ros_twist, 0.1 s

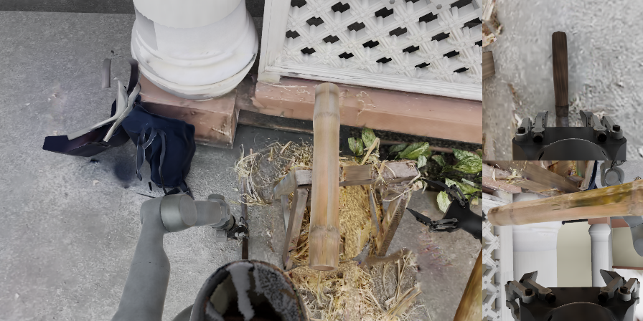R 397 -426 657, 56 82 -10, -82 57 0, 96. L 454 3 42, -1 -33 -94, 1 94 -33, 49. Camera 11 16 1551, 47 0 -89, 2 -100 1

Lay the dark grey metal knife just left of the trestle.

right_twist: {linear: {x: 0.000, y: 0.000, z: 0.000}, angular: {x: 0.00, y: 0.00, z: 0.00}}
right_gripper: {position: 0.097}
left_twist: {linear: {x: -0.019, y: 0.075, z: 0.172}, angular: {x: -0.01, y: 0.02, z: 0.05}}
left_gripper: {position: 0.050}
